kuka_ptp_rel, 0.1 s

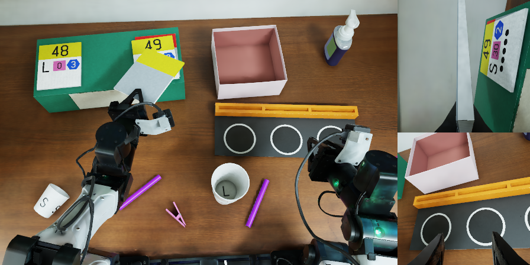R joints -10 34 32 -32 -15 11, 253 -248 199, 83 13 -54, -4 -95 -30, 37. L joints -15 78 27 42 -5 82, 396 160 199, 98 -16 -15, -18 -14 -97, 5. Camera 26 38 897, 35 -2 -93, -4 -100 1

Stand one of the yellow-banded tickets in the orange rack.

R: PTP_REL {A1 -0.90, A2 2.50, A3 2.36, A4 -2.18, A5 -2.66, A6 1.66}
R: GRIP(35.8)
L: PTP_REL {A1 0.44, A2 -0.67, A3 0.36, A4 -1.38, A5 4.32, A6 -0.52}
L: GRIP(0.0)
